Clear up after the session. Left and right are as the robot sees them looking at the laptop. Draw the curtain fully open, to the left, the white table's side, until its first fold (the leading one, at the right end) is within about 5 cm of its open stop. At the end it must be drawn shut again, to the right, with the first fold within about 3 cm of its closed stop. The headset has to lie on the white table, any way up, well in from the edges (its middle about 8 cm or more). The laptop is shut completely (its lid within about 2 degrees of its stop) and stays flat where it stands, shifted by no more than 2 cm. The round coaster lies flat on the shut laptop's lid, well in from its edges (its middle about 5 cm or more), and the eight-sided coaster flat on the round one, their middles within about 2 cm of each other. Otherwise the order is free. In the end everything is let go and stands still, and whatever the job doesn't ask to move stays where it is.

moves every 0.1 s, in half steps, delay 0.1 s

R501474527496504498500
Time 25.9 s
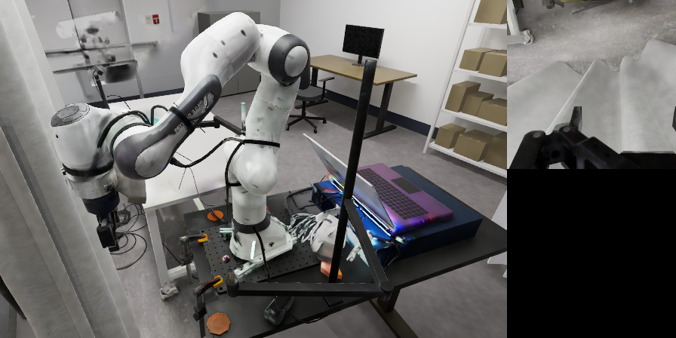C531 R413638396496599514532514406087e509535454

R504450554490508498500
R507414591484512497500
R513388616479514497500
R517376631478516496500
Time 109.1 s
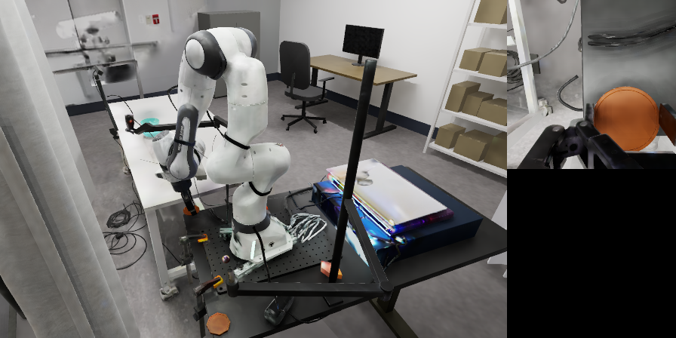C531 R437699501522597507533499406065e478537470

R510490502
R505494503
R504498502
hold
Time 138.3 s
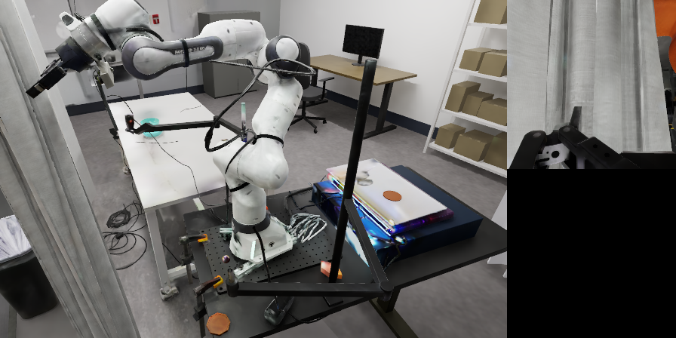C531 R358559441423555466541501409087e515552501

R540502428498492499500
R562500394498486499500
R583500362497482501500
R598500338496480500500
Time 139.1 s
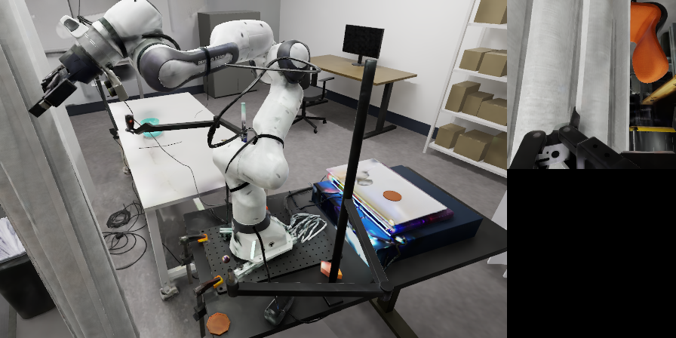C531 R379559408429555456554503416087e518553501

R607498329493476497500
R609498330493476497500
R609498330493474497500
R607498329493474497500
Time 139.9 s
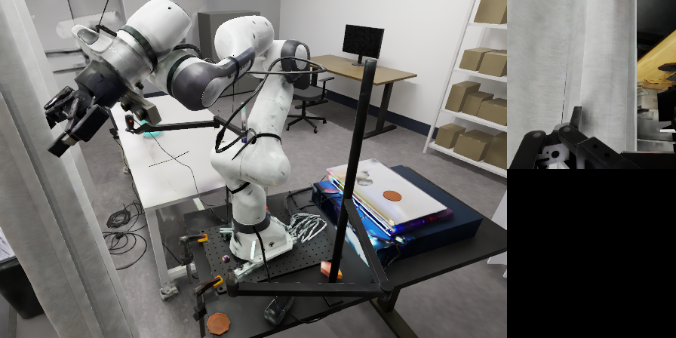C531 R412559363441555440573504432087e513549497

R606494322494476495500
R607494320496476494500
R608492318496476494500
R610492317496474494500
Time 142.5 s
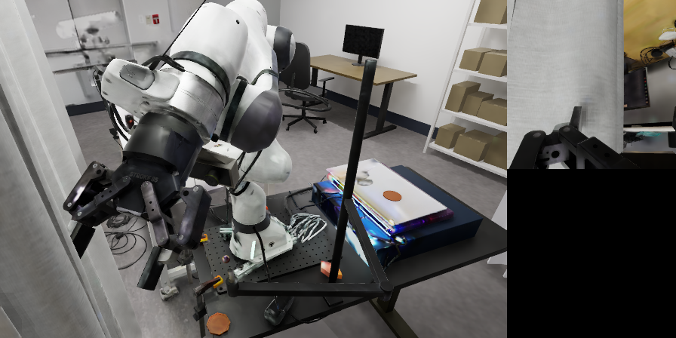C531 R465561299471556423594501466087e498535464

R500484452
R499486453
R499486453
R500486452
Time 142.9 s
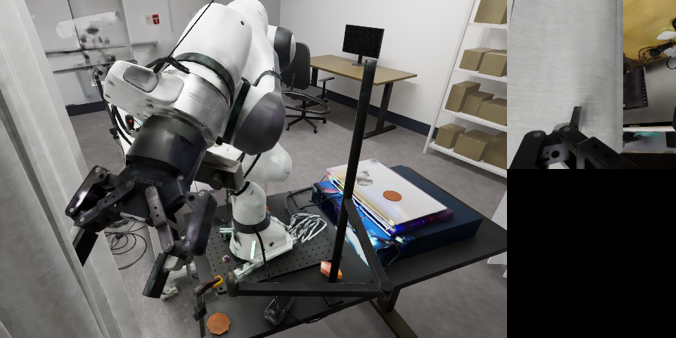C531 R467561297472556422594501466087e498534462

R498486453
R498486453
R498486453
R497486454
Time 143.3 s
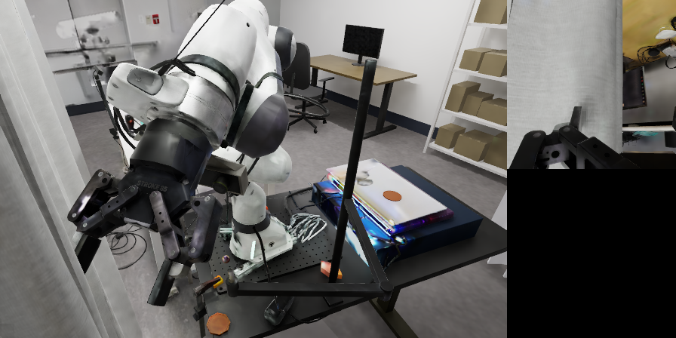C531 R468561295472556422594501466087e498534460

R498486453
R498486453
R497486454
R497486454
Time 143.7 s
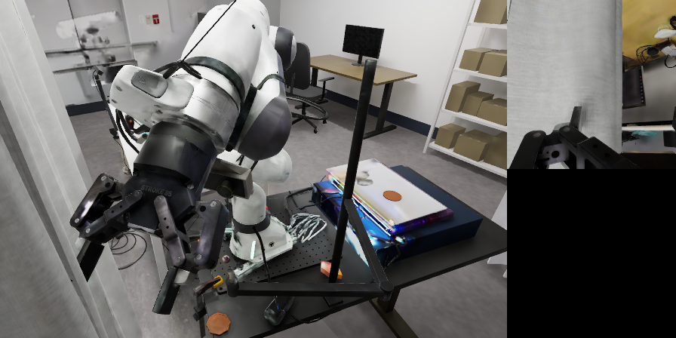C531 R470561293472556422594501467087e498534458

R498486453
R495486454
R495486454
R498486451
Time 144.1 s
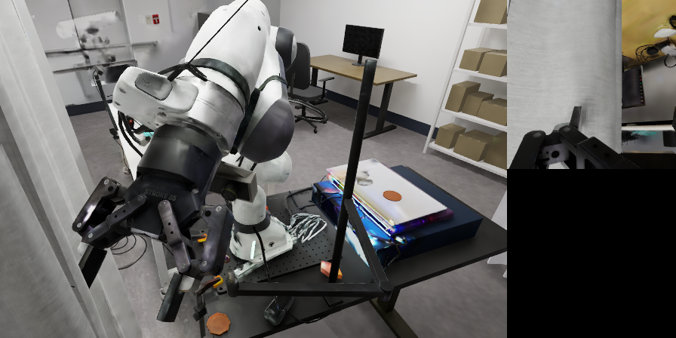C531 R471561292472556422594501466087e498534457

R501486450
R501486450
R501486450
R501486450494498499500
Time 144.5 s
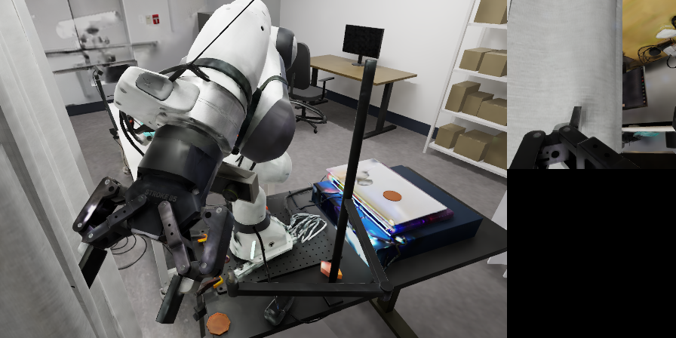C531 R471561291470556423594501465087e498534457

R500500500500500500500
hold
hold
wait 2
R501496498
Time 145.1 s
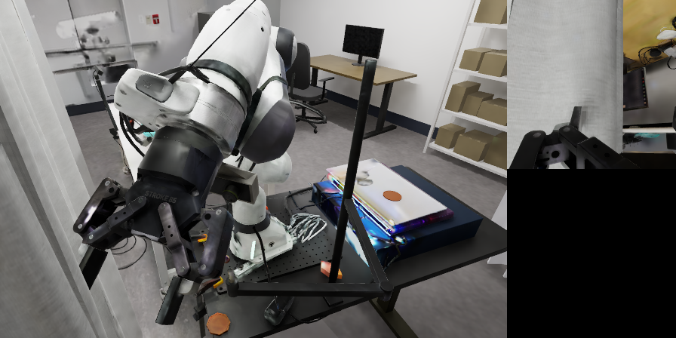C531 R471562292470557423594501465087e499534457

R501496498
R506496525
R512496552
R518498590
R525502619
R524518654514498493500
R521534679530498487500
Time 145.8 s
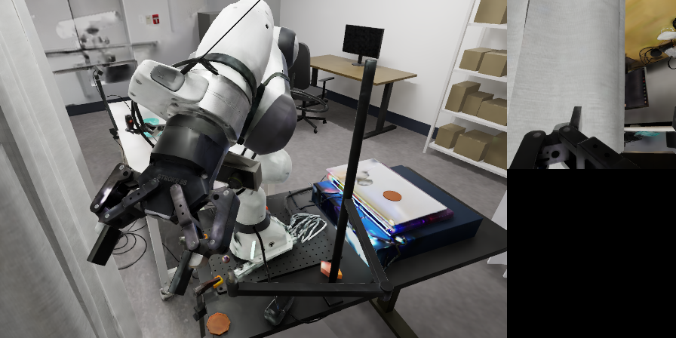C531 R472561301470557424593502464087e500535466

R516548695544496481500
R514552696549494479500
R513558693552492478500
R512562686552492478500
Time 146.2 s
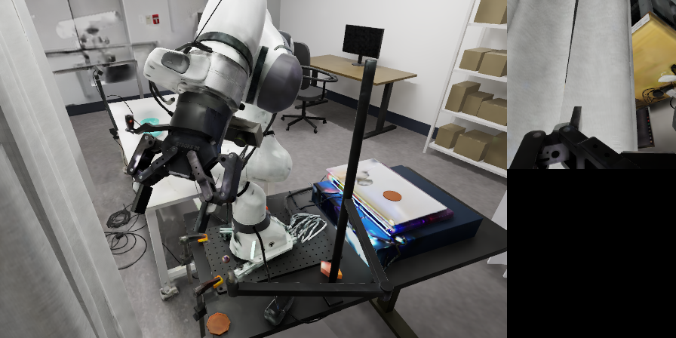C531 R472567328474575439593503464087e499540484

R512562681553492476500
R511562677553492476500
R513570669554492474500
R512578662556492475500
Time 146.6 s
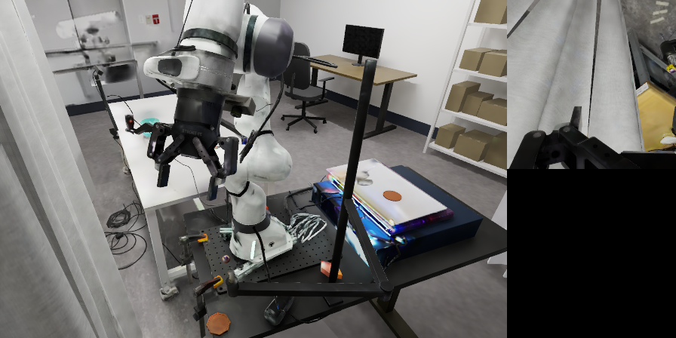C531 R472577357484592464594503466087e497546496

R513602640551492475492
R515622621546492477492
R516648589534494483494
R518666566526494488500
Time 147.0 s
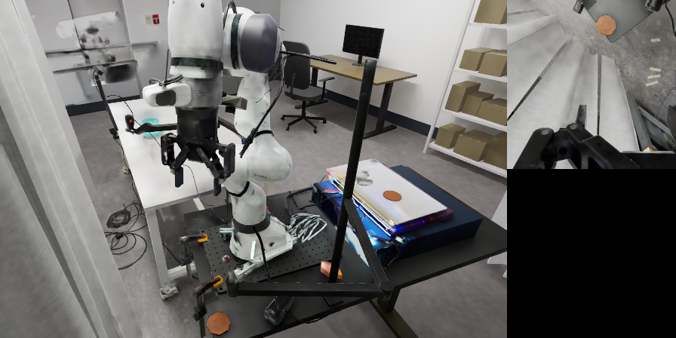C531 R472592379495599490595502469079e496549500

R520678542520494489500
R518682524515494491500
R515684511512494492500
R512684508511496494500
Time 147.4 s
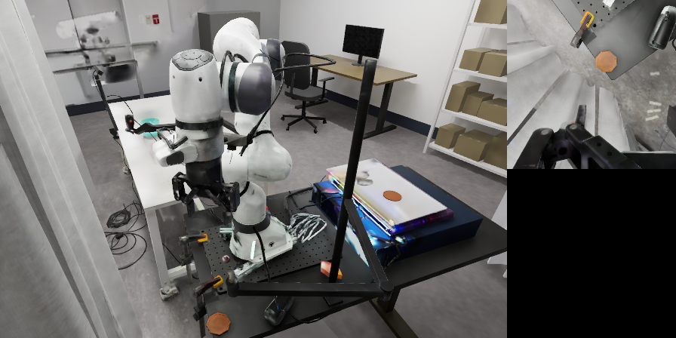C531 R475618386500600504596501472079e495549501

R506684501513496495500
R503684495515496496500
R495686487514494498500
R491686481512492499500
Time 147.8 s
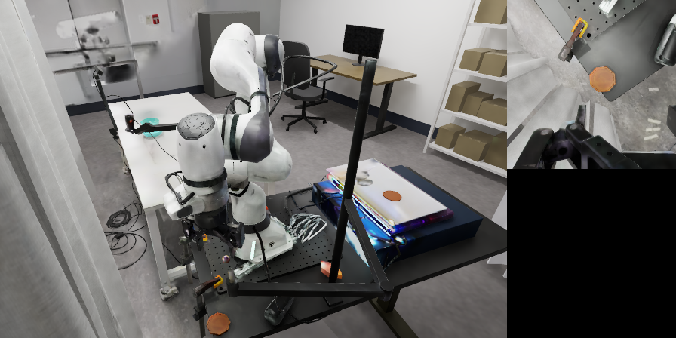C531 R478645387504599510596499474079e494545494

R488688473511492501500
R486688467511492501500
R485668467510492502500
R485650467510492502500
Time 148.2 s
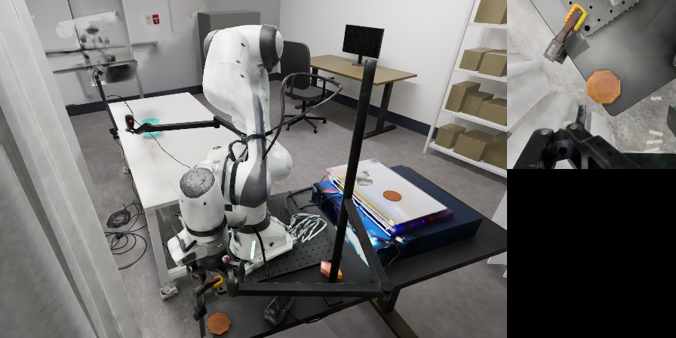C531 R478671385505599513597498477079e491537472

R486616469508494502500
R487586470506496501500
R488552473
R490528473
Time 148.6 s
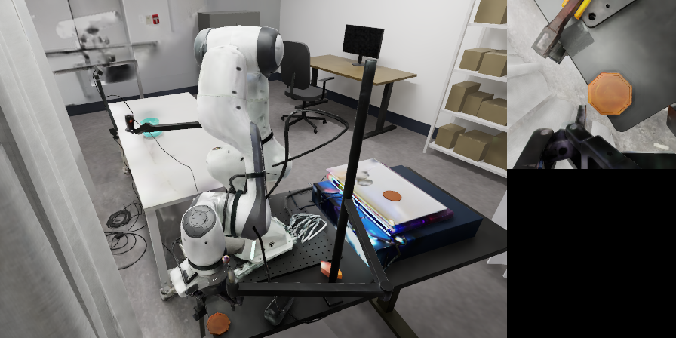C531 R476688383503599517598500480079e490534449

R493512477
R496504480
R499502484
R499502484
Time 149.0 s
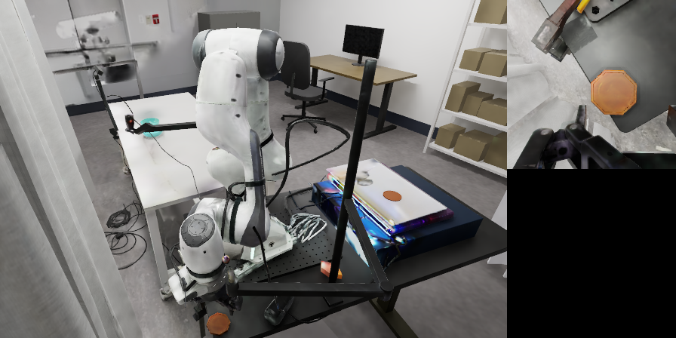C531 R476690382503598518598500481079e490535443

R500504487
R500504491
R500504496
hold
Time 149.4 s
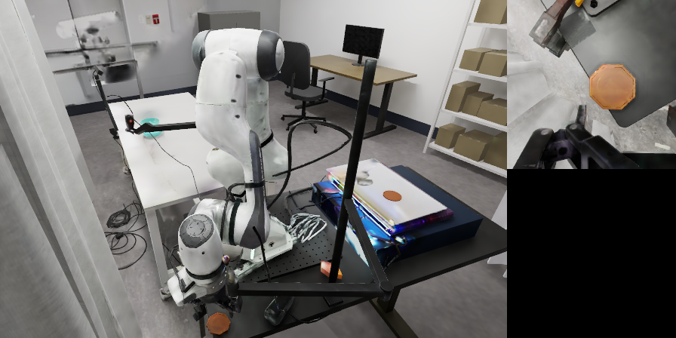C531 R476690381503599517598500480079e490535442

hold
hold
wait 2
R499516506
R499532511
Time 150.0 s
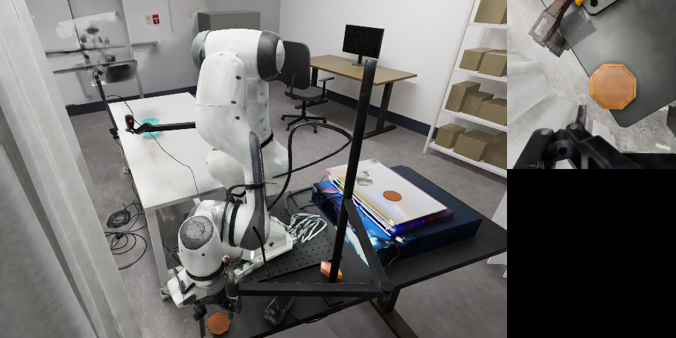C531 R475690380503598517598500480079e490535441

R498554519
R498572528
R499580530
R499580530
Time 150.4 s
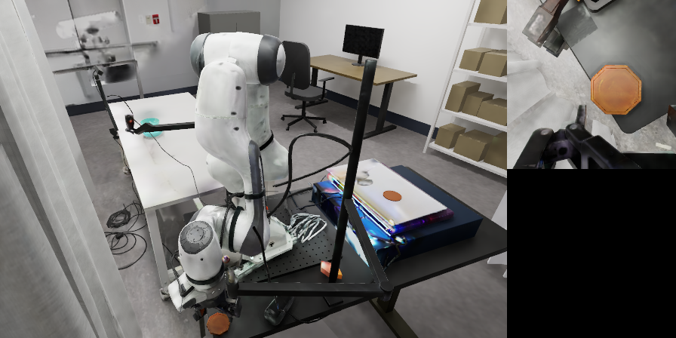C531 R475697381504599516598499480079e490537434

R501566522
R504550515
R505534509
R505522503
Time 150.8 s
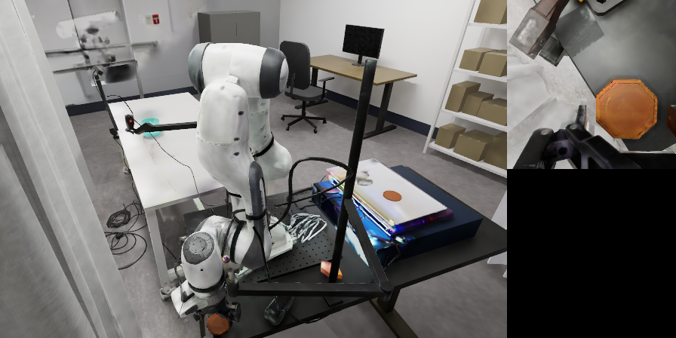C531 R474706385503599517598500480079e491540423

R503514499
R503510499
R501506498
R503504499
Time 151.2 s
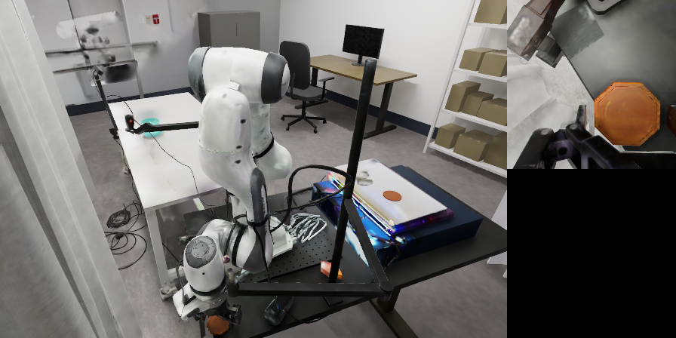C531 R475708385503598517598501480079e491542420

hold
hold
hold
hold
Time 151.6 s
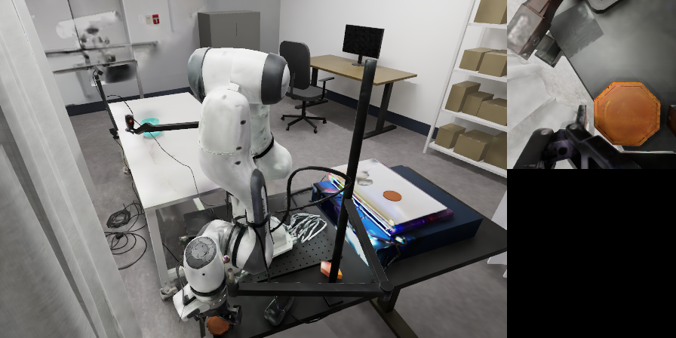C531 R475709385503598517598500480079e491542419

hold
R500500500500502500460
R500500500500502500460
R500500500500500500460
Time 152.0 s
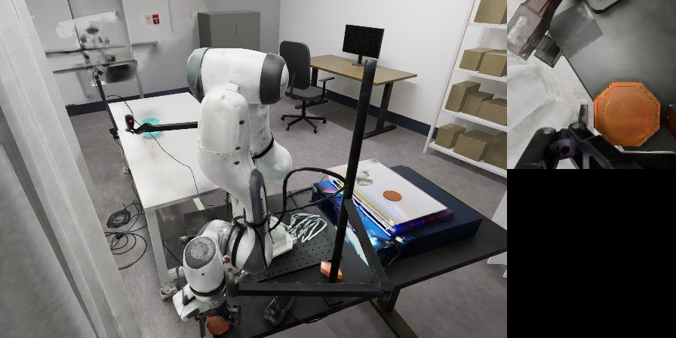C531 R475709385503598517598500480071e491542419

R500500500500500500460
R500500500500500500460
R500500500500500500460
R500500500500500500460
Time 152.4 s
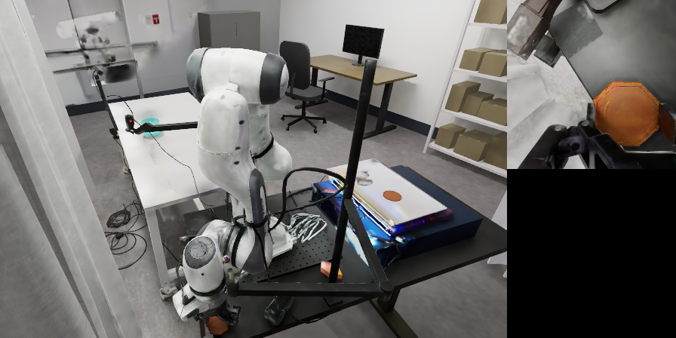C531 R475709385503599517598500480063e491542420

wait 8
R504474502
R505448504
R521404512500490500490
R538364522503484499490
R563334535503472499490
